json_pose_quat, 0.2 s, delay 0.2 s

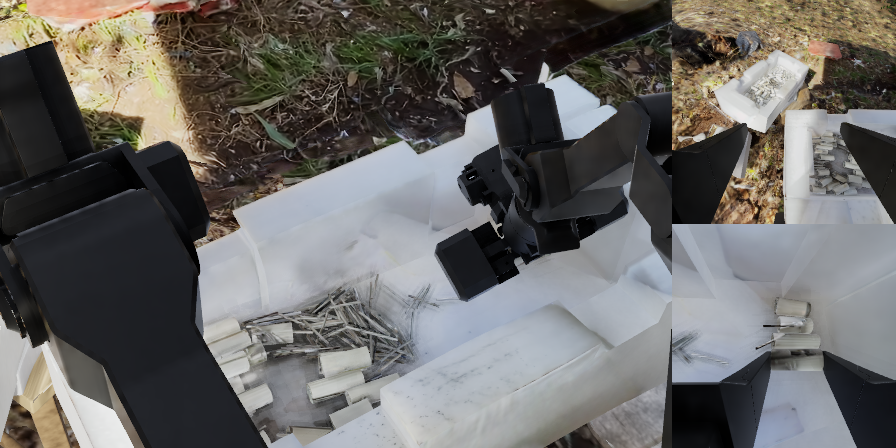R 384 -319 54, 40 -31 -86, -12 -95 28, 41. L 350 154 364, 77 1 -64, 2 -100 1, 86. Camera -127 209 850, 59 -35 -73, -51 -86 0
{"right": {"position": [0.384, -0.319, 0.054], "rotation": [0.154, 0.965, -0.031, 0.211], "gripper": 0.041}, "left": {"position": [0.350, 0.154, 0.364], "rotation": [0.000, 0.905, 0.009, 0.426], "gripper": 0.086}}

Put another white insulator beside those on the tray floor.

{"right": {"position": [0.376, -0.335, 0.053], "rotation": [0.167, 0.963, -0.032, 0.208], "gripper": 0.031}}
